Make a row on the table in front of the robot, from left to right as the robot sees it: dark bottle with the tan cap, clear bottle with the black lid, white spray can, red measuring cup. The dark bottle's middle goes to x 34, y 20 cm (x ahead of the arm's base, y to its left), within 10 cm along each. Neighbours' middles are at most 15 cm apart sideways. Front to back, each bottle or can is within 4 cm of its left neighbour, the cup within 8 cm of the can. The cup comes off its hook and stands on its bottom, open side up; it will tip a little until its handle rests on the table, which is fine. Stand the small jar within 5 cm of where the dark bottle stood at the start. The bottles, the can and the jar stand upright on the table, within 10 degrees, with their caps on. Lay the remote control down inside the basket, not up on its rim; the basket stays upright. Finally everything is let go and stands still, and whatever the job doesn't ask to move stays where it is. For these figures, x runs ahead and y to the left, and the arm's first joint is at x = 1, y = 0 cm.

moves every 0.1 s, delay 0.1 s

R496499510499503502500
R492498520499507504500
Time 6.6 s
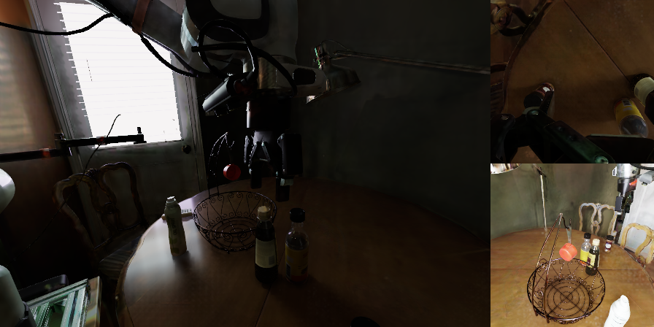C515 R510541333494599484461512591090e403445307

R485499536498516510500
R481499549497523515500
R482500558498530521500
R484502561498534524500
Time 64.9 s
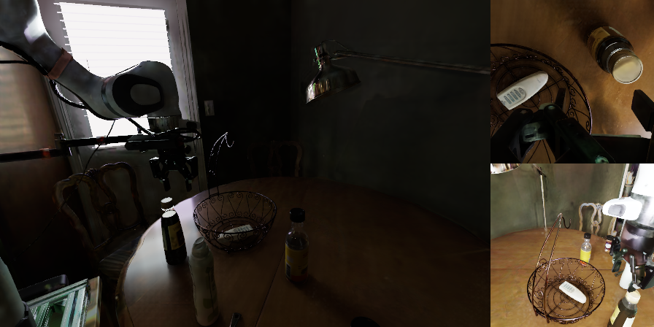C515 R451558392501600502402501521069e389446299

R578474471497523502500
R578488472497525503500
R579496474496526503500
R579501476496526504500
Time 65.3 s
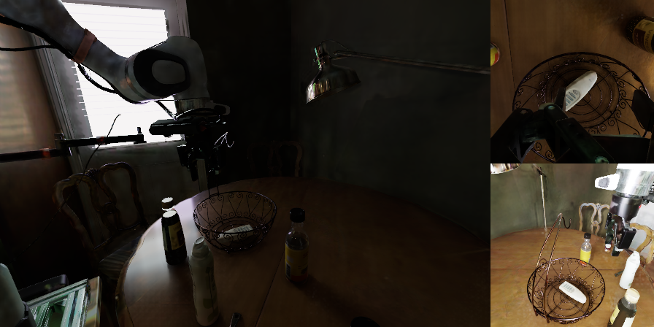C515 R475551384503600503410501543069e392446301

R580503478496526504500
R581505479497526503500
R583506479497525503500
R581506479498523502500
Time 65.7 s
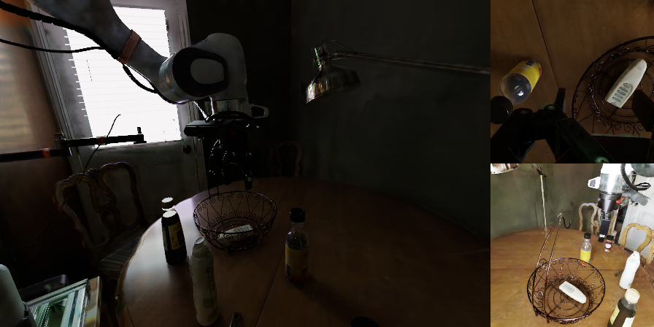C515 R498553375502600502425500566069e404446310

R580506481498521502500
R571506484499516502500
R563505487499513502500
R548504492500509503500
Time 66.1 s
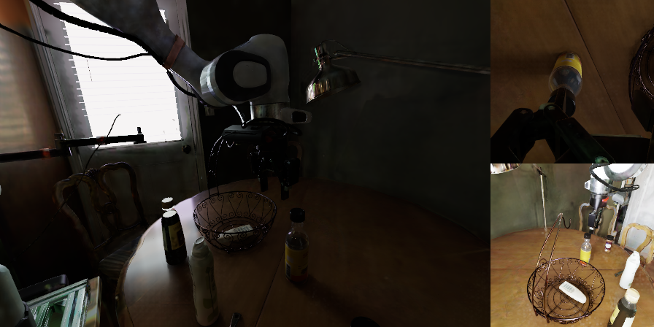C515 R520557368502600500440502580069e417448317

R536502496500507503500
R521498501501504503500
R510495503501502503500
R502492504502501503500
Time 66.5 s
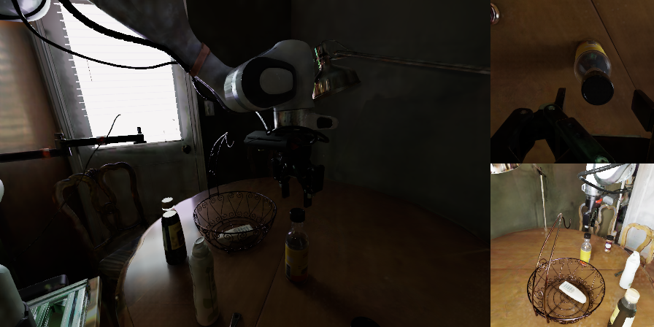C515 R531560365503600498446503584069e426452321

R499490504502501503500
R498490503502501503500
R498490503502501503500
R497492501501500503500
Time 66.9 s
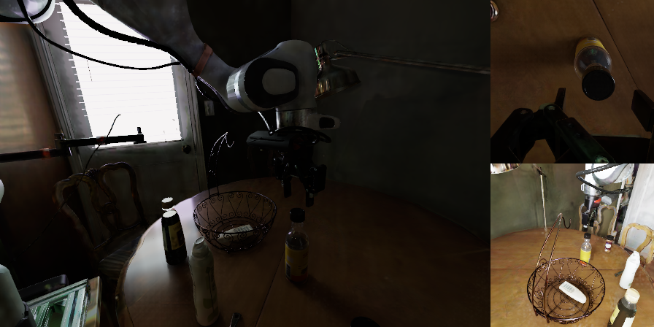C515 R532560365503600499446502584069e427452322

R497494500
R497497500
R497499500
R498500500
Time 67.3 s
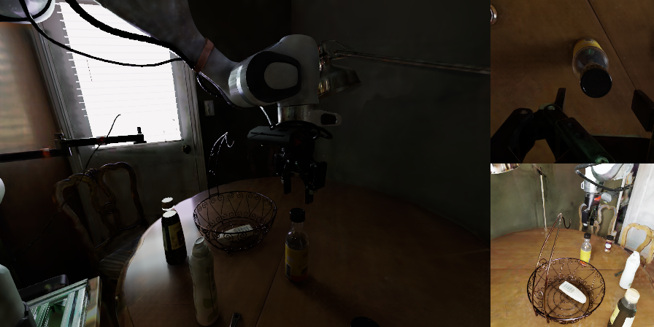C515 R532558366501600500447501585069e427452321

hold
hold
hold
hold
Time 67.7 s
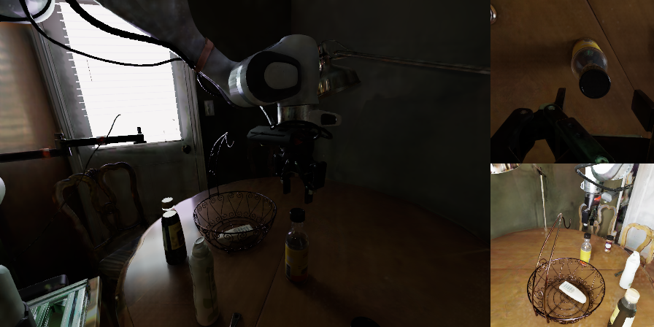C515 R532558366500600500446500584069e427452321

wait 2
R500512501
R502525502
R502539502
R504549503
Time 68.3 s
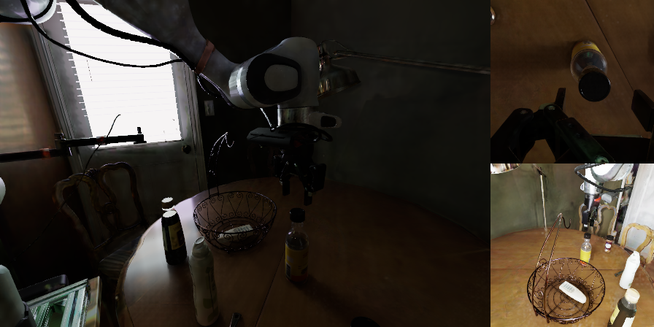C515 R531560366499600500446500584069e428453322

R505546502
R505540502
R505525502
R505513502
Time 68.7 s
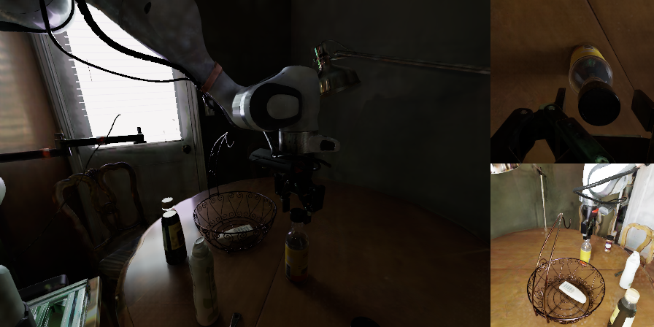C515 R531573366498600499446500584069e432455324

R504505502
R504502502
R504502502
R503502502
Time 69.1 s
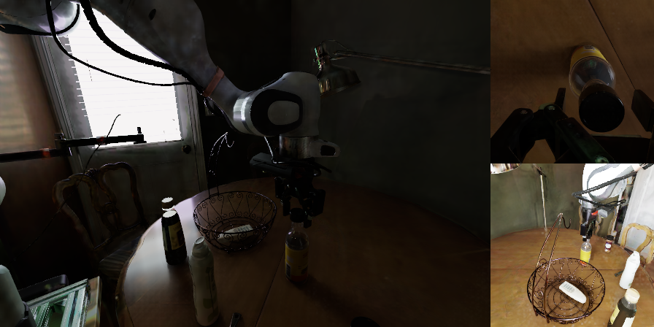C515 R532574366498600499446500584069e433456325

R502502501
R500502500
hold
hold
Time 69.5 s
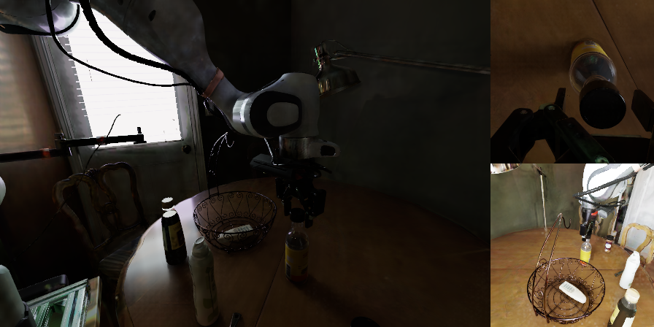C515 R533575366500600500446500584069e433456325

hold
hold
hold
R500499500500500500460
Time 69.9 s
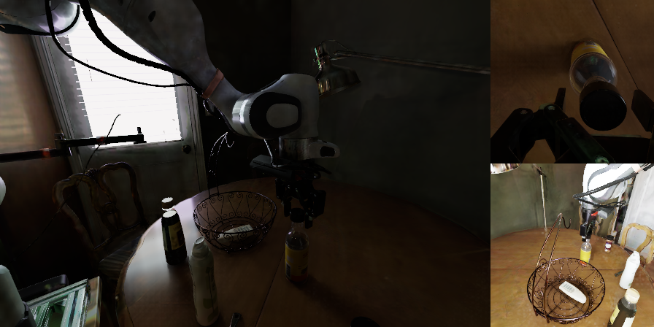C515 R533575366500600500446500584069e433456325

R500499500500500500460
R500499500500500500460
R500499500500500500460
R500499500500500500460
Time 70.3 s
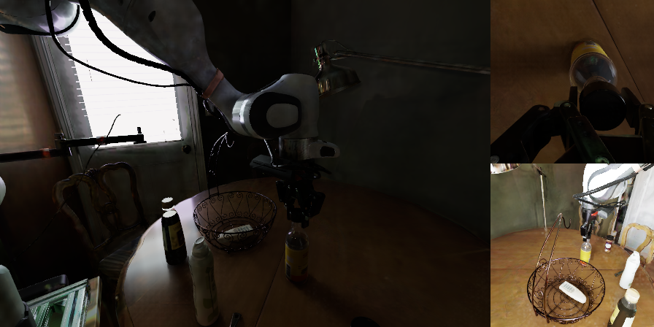C515 R533575366500600500446500584043e433456325

R499499500500500501461
R499499500500500501461
R499499500500500500461
hold
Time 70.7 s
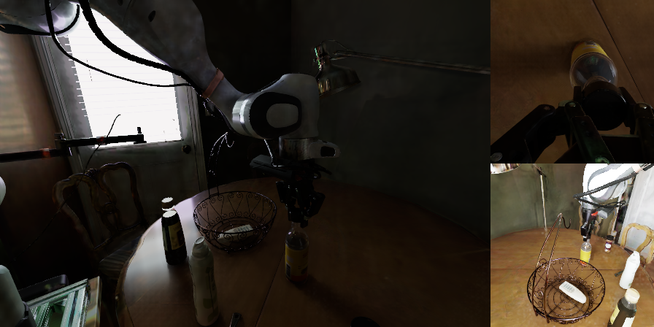C515 R533575366500600500446500584039e433455325

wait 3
R494488499
R490476498
R468473495
R447473491
R429481487
R418487484
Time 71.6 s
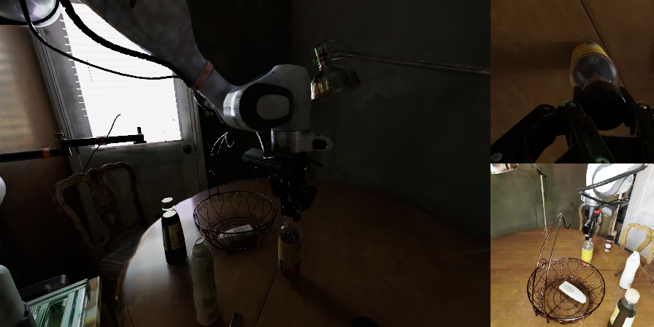C515 R523570366499600501445498583039e424451321

R416493484
R417497485498502498490
R420499490499503497490
R422499494500503496490
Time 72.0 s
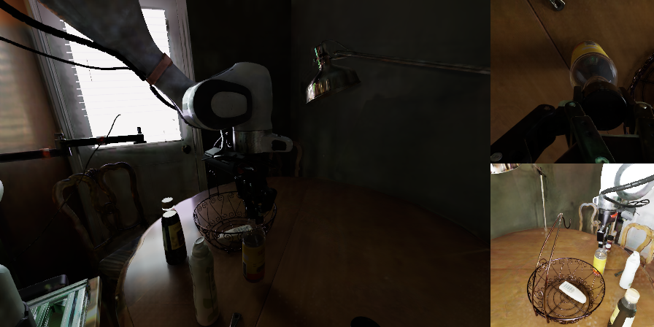C515 R501570364496600500444498583039e411447313

R424495499500502496490
R425491503500502496490
R429488507500502496490
R431488509501503496490
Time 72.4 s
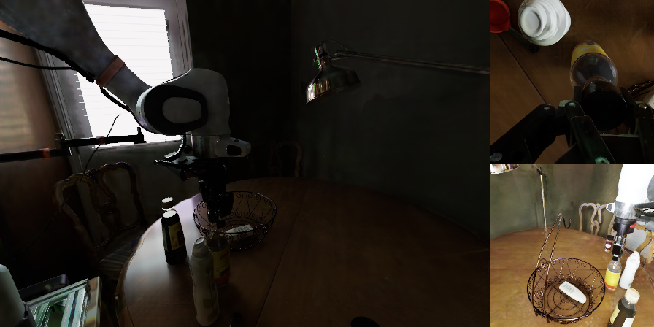C515 R478570364497600499444499583039e395445305

R441493508501503497490
R450498507501503498490
R468503504501503498490
R482506503501504499490
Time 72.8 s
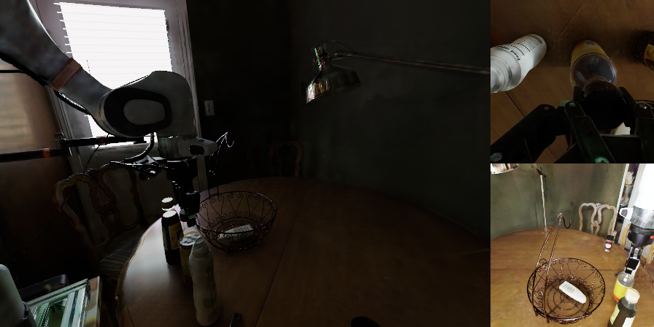C515 R460571366499600499444501583039e384447297

R494506504502504499490
R500506506502503499490
R502506507502503499490
R503506508502503499490
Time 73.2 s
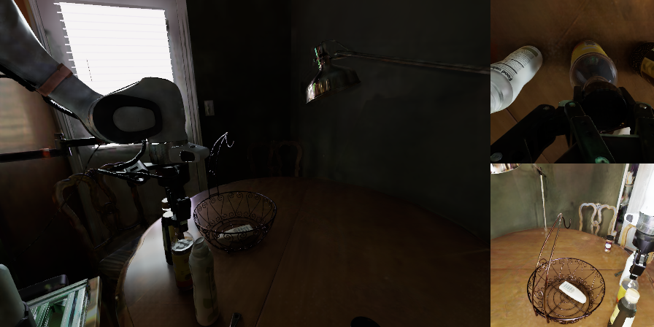C515 R457573365499600499444501583039e382447296

R503505509501503499490
R503502509501503499490
R504500510
R503500509
